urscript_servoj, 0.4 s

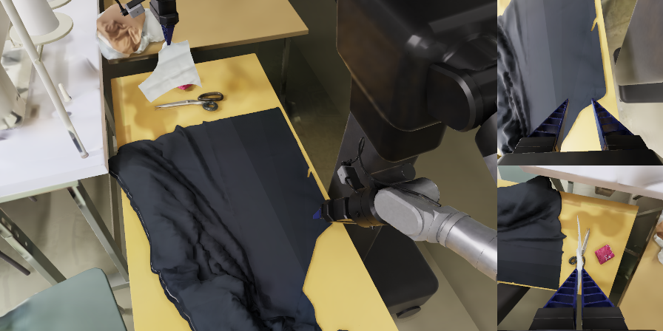R joints 73 -139 -57 -62 -129 65 -111, 429 -488 271, 14 3 -99, 21 -98 0, 9. L joints 3 62 -64 -134 -2 39 108, 132 94 52, 28 -52 -81, -93 8 -37, 47. Camera 463 556 904, -17 -62 -77, -96 27 0
servoj([1.2724, -2.4221, -0.9997, -1.0830, -2.2572, 1.1382, -1.9365]) # right
rq_move(234) # right
servoj([0.0510, 1.0762, -1.1100, -2.3408, -0.0410, 0.6866, 1.8883]) # left
rq_move(140) # left

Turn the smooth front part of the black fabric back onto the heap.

rq_move(255) # right
servoj([0.3693, 1.1401, -0.9185, -2.1937, -0.4374, 0.1747, 1.8879]) # left
rq_move(76) # left
